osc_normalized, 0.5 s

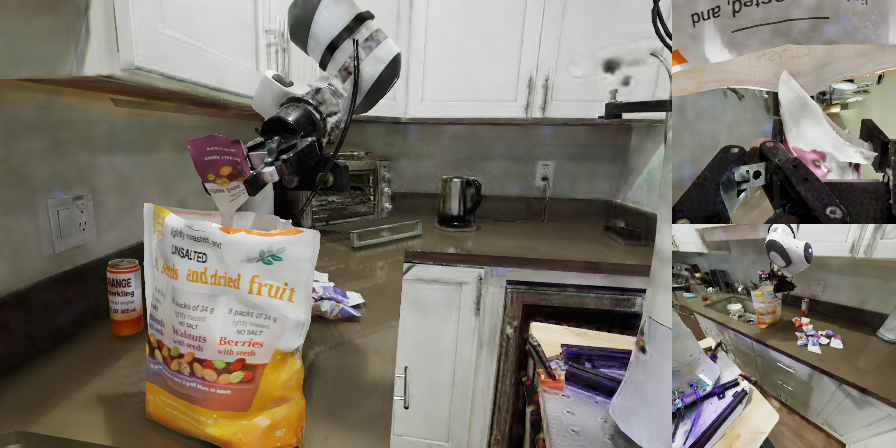R 514 149 311, 10 90 -42, -99 13 7, 60. Camera 236 527 366, 35 -91 -21, -93 -36 1

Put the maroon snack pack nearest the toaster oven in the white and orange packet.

[-0.003, 0.025, -0.093, 0.003, 0.006, 0.004, 0.53]
